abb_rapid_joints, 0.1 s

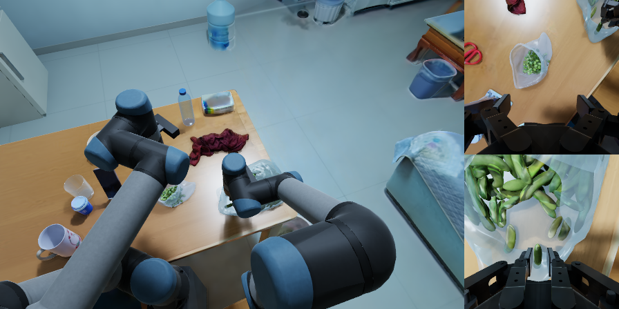R joints -166 -93 141 -138 -90 80, 299 -17 54, 0 0 -100, -91 -41 0, 20. L joints -205 -116 116 -89 -89 18, 328 226 299, -2 2 -100, -68 -73 0, 85. Camera -116 11 1027, 55 -3 -84, -6 -100 0
T_ROB_R: MoveAbsJ [-165.5,-92.6,140.9,-138.5,-90.0,79.8], vmax, fine, tool0;
T_ROB_R: g_MoveTo 19.8;
T_ROB_L: MoveAbsJ [-205.1,-116.0,116.3,-88.6,-89.4,17.5], vmax, fine, tool0;
T_ROB_L: g_MoveTo 84.9;

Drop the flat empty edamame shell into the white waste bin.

T_ROB_R: MoveAbsJ [-165.4,-91.2,141.2,-140.2,-90.0,81.7], vmax, fine, tool0;
T_ROB_R: g_MoveTo 19.9;
